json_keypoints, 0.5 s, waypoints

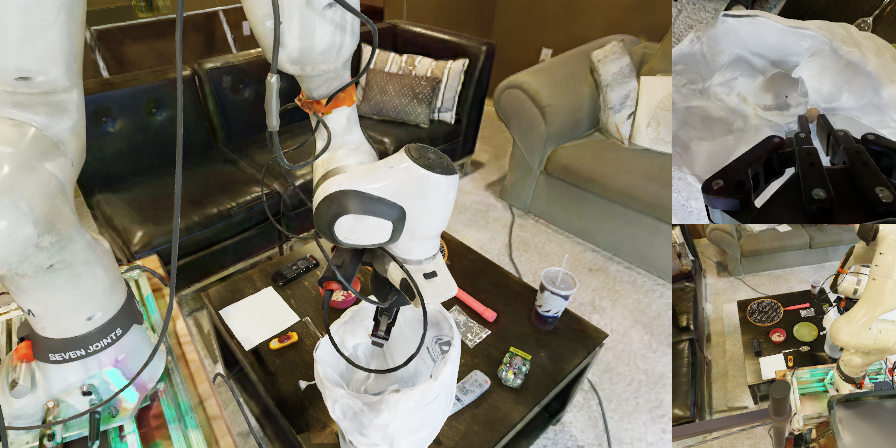R 380 -125 320, -11 9 -99, 75 66 -2, 10. Camera 87 -491 899, 41 70 -59, 86 -52 -2
{"arm": {"points": [393.3, -136.2, 439.2, 369.2, -134.8, 320.8, 391.6, -115.1, 320.2]}}

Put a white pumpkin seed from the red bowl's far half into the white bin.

{"arm": {"points": [395.8, -147.0, 409.5, 376.6, -141.5, 290.7, 391.6, -128.3, 290.6]}}
